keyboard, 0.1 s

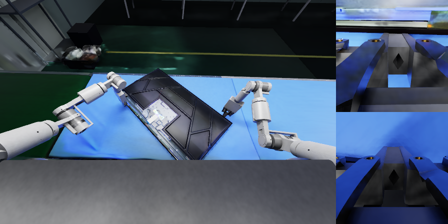R 463 821 458, 1 100 1, 76 1 -65, 0. L -378 822 564, -12 99 9, 67 15 -72, 0. Base. Camera 841, 0 86 51, 100 0 0

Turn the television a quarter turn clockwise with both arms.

R> a1 f1 s3 L> d1 w4
